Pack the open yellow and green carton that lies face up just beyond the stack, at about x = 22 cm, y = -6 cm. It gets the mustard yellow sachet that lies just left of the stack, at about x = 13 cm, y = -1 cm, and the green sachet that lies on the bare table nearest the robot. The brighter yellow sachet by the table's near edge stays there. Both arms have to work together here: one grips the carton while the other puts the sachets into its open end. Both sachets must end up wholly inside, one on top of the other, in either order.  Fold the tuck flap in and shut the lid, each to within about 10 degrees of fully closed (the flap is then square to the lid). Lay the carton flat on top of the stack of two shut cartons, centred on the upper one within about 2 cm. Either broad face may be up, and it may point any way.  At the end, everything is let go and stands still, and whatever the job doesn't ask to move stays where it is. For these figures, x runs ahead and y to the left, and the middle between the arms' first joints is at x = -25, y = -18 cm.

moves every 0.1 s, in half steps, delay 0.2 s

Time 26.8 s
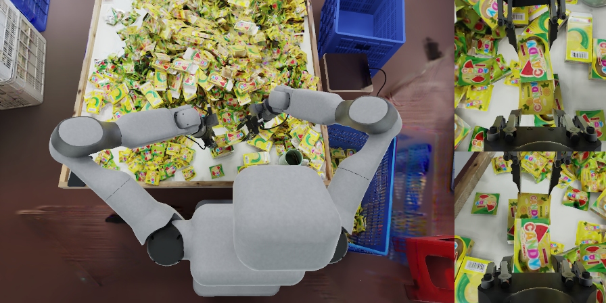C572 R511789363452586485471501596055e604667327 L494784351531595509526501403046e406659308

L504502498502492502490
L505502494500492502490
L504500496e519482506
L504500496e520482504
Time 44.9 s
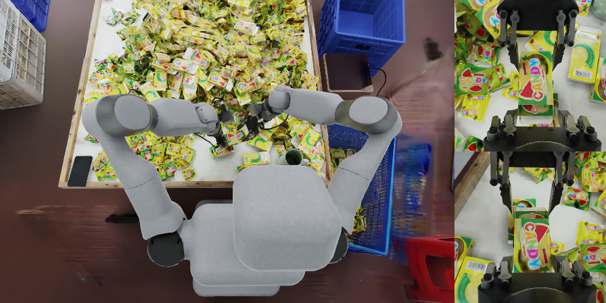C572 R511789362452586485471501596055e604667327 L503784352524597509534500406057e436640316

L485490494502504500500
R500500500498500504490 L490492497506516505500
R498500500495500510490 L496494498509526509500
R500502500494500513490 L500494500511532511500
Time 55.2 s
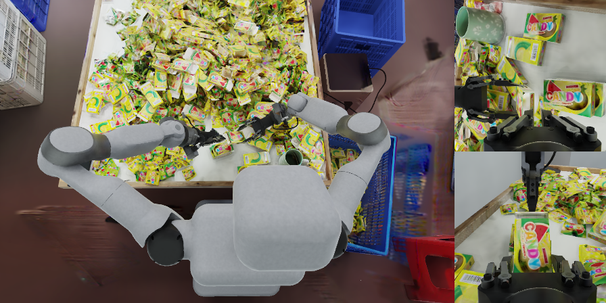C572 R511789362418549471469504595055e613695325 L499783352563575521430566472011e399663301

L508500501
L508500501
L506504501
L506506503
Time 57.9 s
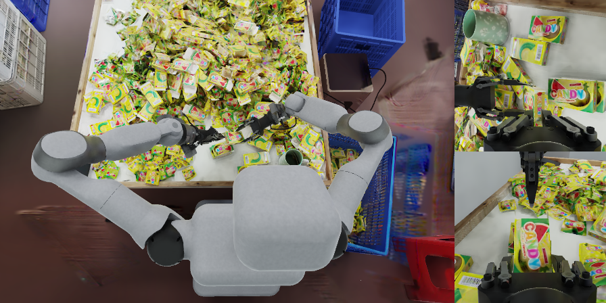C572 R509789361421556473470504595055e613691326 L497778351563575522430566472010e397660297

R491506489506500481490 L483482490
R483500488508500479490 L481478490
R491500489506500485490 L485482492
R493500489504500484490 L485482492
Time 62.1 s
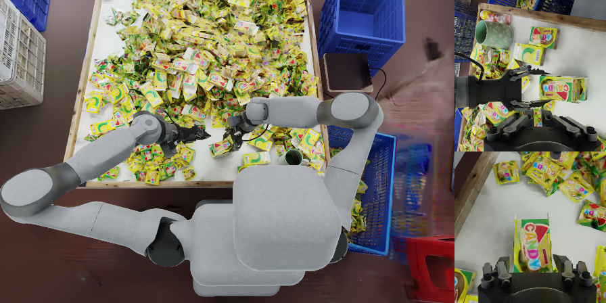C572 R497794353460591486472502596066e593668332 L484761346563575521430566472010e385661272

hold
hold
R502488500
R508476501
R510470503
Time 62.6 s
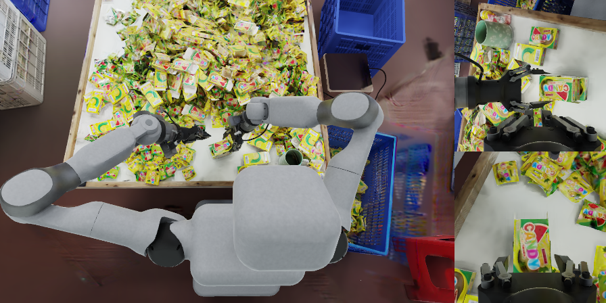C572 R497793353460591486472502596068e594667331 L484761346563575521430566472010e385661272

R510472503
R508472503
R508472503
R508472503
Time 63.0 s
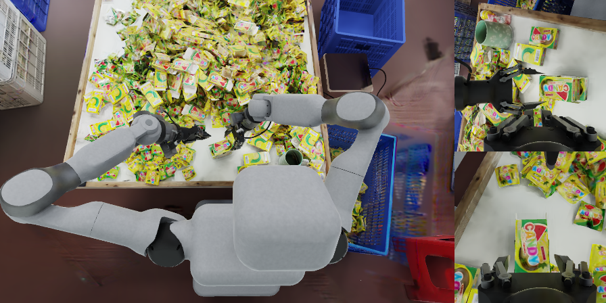C572 R499788354460591486472502596068e595664330 L484761346563575521430566472010e385661272

R508472503
R508470503
R508470503
R508472503
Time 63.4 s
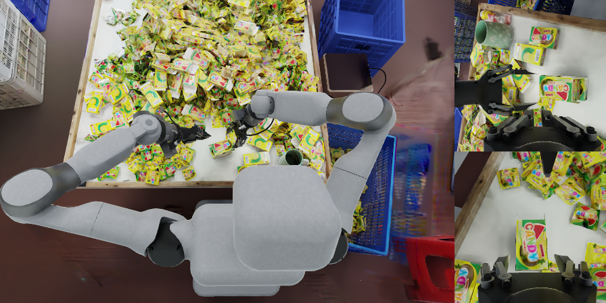C572 R501782354460591486472502596068e598660327 L484761346563575521430566472010e385661272

R508472503
R508470503
R510470503
R508472503
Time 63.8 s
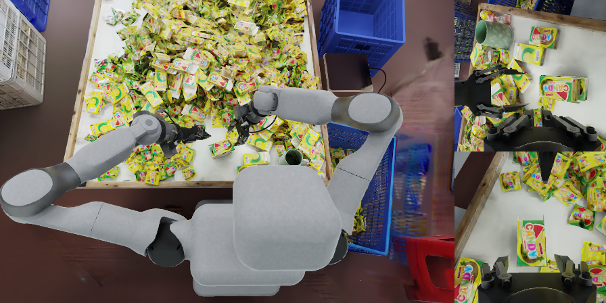C572 R502777355460591486472502596068e600657325 L484761346563575521430566472010e385661272

R504484502
R500494500
hold
hold
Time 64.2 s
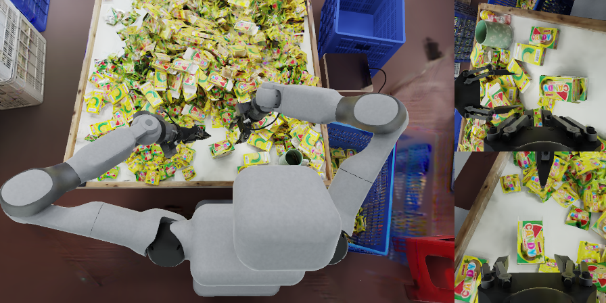C572 R504773356460591487472502596068e601655324 L484761346563575521430566472010e385661272

hold
hold
hold
hold
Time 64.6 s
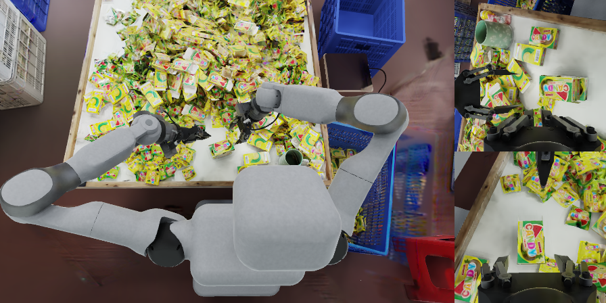C572 R504773355460591487472502596068e601655323 L484761346563575521430566472010e385661272

hold
hold
hold
hold
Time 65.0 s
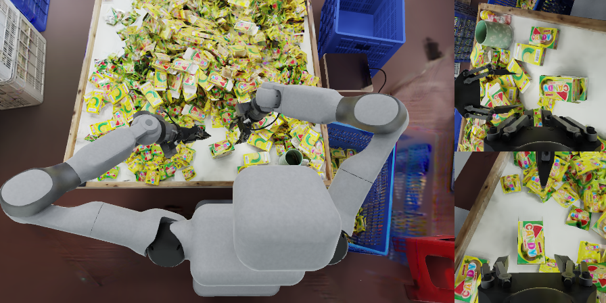C572 R504773355460591487472502596068e601655323 L484761346563575521430566472010e385661272

hold
hold
hold
hold
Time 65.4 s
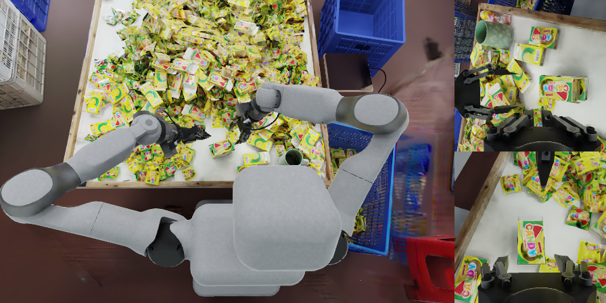C572 R504773355460591487472502596068e601655323 L484761346563575521430566472010e385661272

done
